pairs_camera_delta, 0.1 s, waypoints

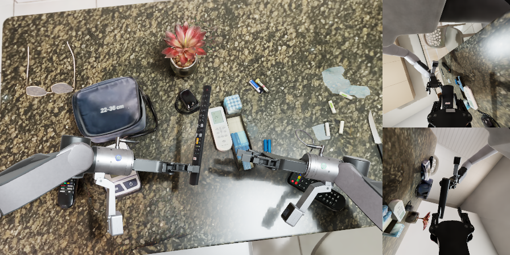R 124 64 813, -98 -19 -5, 3 9 -100, 55. L -5 96 822, 92 13 38, -38 2 92, 38. Camera 986, 0 -27 -96

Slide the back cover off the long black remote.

R: position x=-45 y=+2 z=-4 rotation rx=-0.2 ry=-0.4 rz=-0.3 grip=+1 | L: position x=-13 y=-8 z=-8 rotation rx=+2.2 ry=+10.3 rz=+1.8 grip=-38
